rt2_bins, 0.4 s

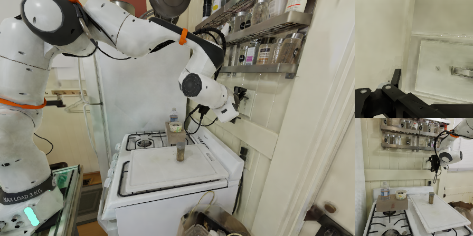R 803 -161 330, 94 15 -31, 31 5 95, 87. Camera 262 -551 470, 45 84 -32, 89 -46 5

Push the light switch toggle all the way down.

0 128 128 128 128 128 128 0
